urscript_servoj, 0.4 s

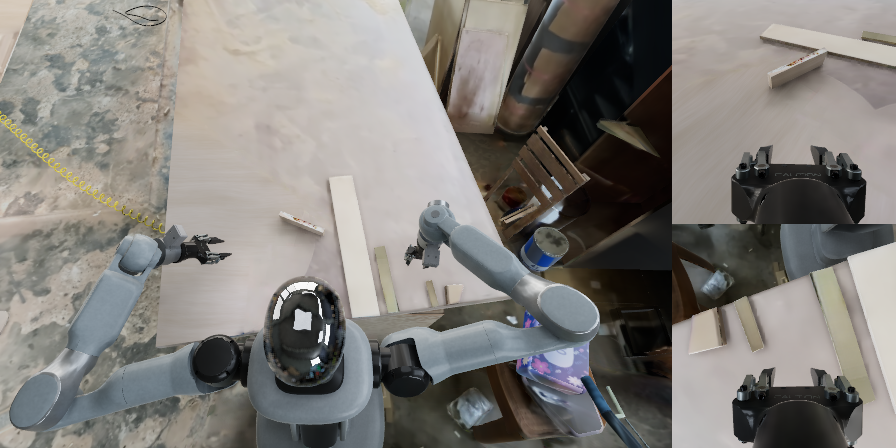R joints -86 -25 53 119 3 41 -69, 337 -321 880, -2 -1 -100, 19 98 -1, 50. L joints 152 -15 -125 -120 -53 36 51, 371 308 927, 40 -50 -77, -82 -58 -5, 53. Camera -92 -43 1996, 46 -1 -89, 1 -100 1
servoj([-1.5087, -0.4393, 0.9220, 2.0684, 0.0471, 0.7128, -1.2098]) # right
rq_move(128) # right
servoj([2.6543, -0.2561, -2.1870, -2.0918, -0.9176, 0.6208, 0.8839]) # left
rq_move(120) # left

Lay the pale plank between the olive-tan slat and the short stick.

servoj([-1.3524, -0.3882, 0.7669, 1.9415, 0.1168, 0.7016, -1.2789]) # right
rq_move(127) # right
servoj([2.6578, 0.0205, -2.2432, -2.0121, -0.7510, 0.6833, 1.0140]) # left
rq_move(124) # left
